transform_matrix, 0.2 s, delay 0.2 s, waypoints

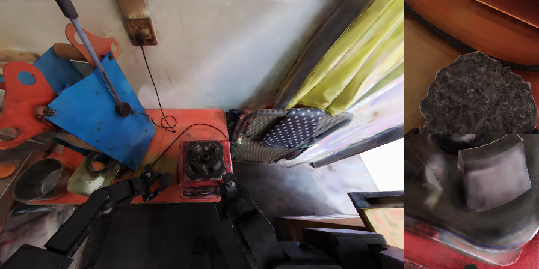R 287 -34 926, 69 31 -65, 39 -92 -3, 0. L 327 209 762, 35 -61 -71, -85 -53 3, 62. Base. Camera 219 26 1381, 50 0 -86, 0 -100 0
right matrix: 0.614 0.387 0.688 0.287 0.231 -0.921 0.312 -0.034 0.755 -0.033 -0.655 0.926; gripper: 0.000
left matrix: 0.392 -0.850 0.352 0.327 -0.593 -0.526 -0.610 0.209 0.703 0.030 -0.710 0.762; gripper: 0.062
base: 0.000 0.000 0.000

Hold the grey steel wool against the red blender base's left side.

right matrix: 0.617 0.396 0.680 0.286 0.270 -0.918 0.289 -0.042 0.739 0.005 -0.674 0.915
left matrix: 0.262 -0.928 0.266 0.342 -0.630 -0.373 -0.681 0.184 0.731 0.011 -0.682 0.763; gripper: 0.059
